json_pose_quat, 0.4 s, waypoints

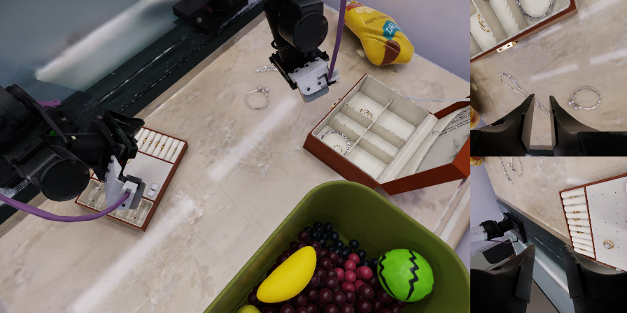R 211 -154 125, 20 74 -64, -5 -64 -76, 39. L 358 168 103, 43 10 -89, -42 -86 -30, 21. Camera 543 -255 622, -30 34 -89, 75 66 0
{"right": {"position": [0.211, -0.154, 0.125], "rotation": [0.417, -0.903, 0.065, -0.081], "gripper": 0.039}, "left": {"position": [0.358, 0.168, 0.103], "rotation": [0.106, -0.942, 0.246, -0.203], "gripper": 0.021}}

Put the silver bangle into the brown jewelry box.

{"right": {"gripper": 0.040}, "left": {"position": [0.268, 0.154, 0.082], "rotation": [-0.003, -0.953, 0.252, -0.168]}}
